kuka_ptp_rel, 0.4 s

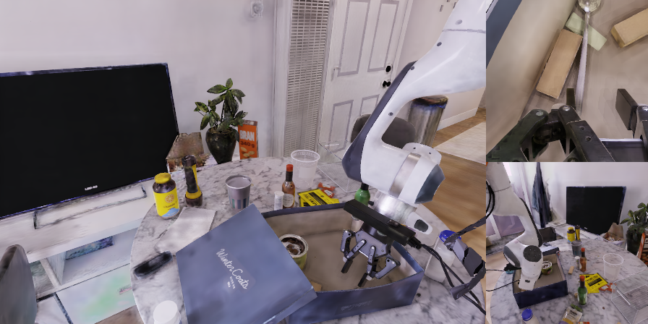R joints -9 28 18 -143 91 160 16, 393 115 46, 10 50 -86, 98 -19 0, 44. Camera 265 607 583, 65 -62 -44, -70 -72 -2

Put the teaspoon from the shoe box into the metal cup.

PTP_REL {A1 0.13, A2 2.10, A3 0.22, A4 1.28, A5 3.81, A6 0.87, A7 -3.43}
GRIP(43.9)
